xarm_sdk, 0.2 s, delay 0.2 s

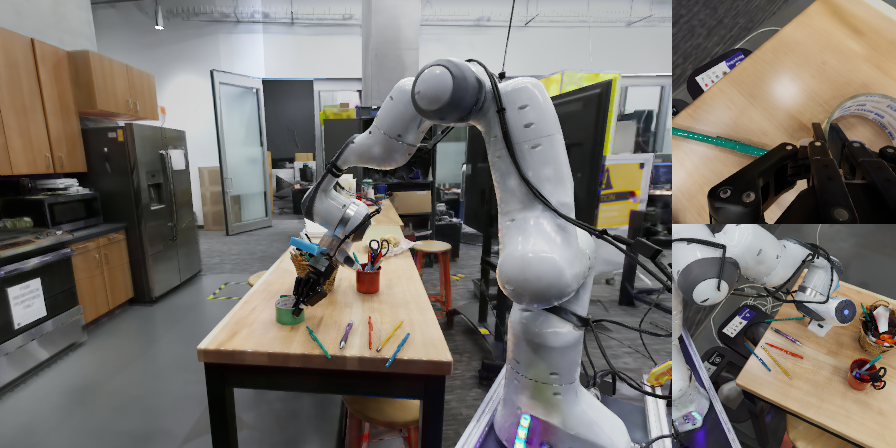R 551 58 40, 17 62 -77, 96 -27 0, 8. Camera -63 636 440, 62 -76 -19, -78 -63 -1
arm.set_servo_cartesian([550.7, 57.8, 39.6, 179.7, -40.0, 74.8])
arm.set_gripper_position(82)

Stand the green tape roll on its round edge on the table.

arm.set_servo_cartesian([549.7, 64.5, 63.1, 179.8, -36.8, 74.6])
arm.set_gripper_position(2)
